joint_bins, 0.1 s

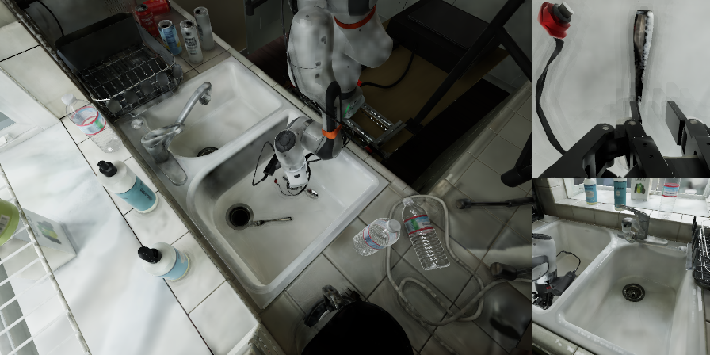R joints 1 29 18 -147 7 164 -97, 335 168 -222, -23 12 -96, -94 -29 19, 30. Camera 737 434 723, -28 -36 -89, -78 62 0

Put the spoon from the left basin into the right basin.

128 128 128 128 128 128 128 88
